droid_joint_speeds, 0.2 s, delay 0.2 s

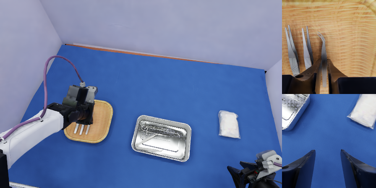R joints -30 48 33 -35 -46 -39, 237 -316 142, 74 40 -54, 47 -88 0, 44. L joints -7 99 55 -23 -2 -6, 343 266 26, 40 0 -92, 0 -100 0, 9. Camera 143 -1 749, 45 7 -89, 17 -99 0

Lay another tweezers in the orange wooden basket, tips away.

[0.00, 0.00, 0.00, 0.00, 0.00, 0.00, 0.50, 0.00, 0.00, 0.00, 0.00, 0.00, 0.00, 1.00]
